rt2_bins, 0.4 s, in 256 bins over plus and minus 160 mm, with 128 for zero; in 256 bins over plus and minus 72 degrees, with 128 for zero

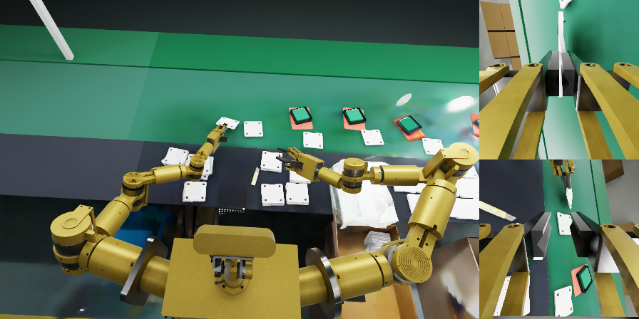R 513 -167 222, 64 55 -53, 68 -8 73, 23. L 767 100 62, 86 -23 -46, -45 12 -89, 2. Camera -155 -5 1277, 51 1 -86, 5 -100 2

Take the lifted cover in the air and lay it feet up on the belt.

0 128 128 128 128 128 128 189 129 129 114 128 128 128 255
